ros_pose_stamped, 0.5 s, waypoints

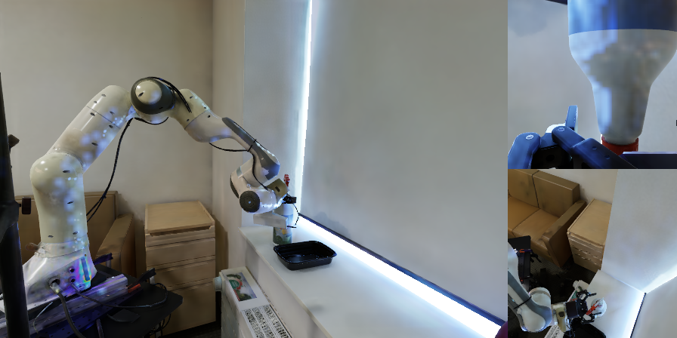R 630 -450 253, 98 3 -18, -3 100 0, 89. Camera -383 -814 522, 89 44 -13, 45 -89 2
pose: {position: {x: 0.6302, y: -0.4502, z: 0.2533}, orientation: {x: -0.012, y: 0.768, z: 0.011, w: 0.640}}
gripper: {position: 0.0892}

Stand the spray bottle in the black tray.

pose: {position: {x: 0.6380, y: -0.4550, z: 0.2440}, orientation: {x: -0.006, y: 0.771, z: 0.012, w: 0.636}}
gripper: {position: 0.0898}
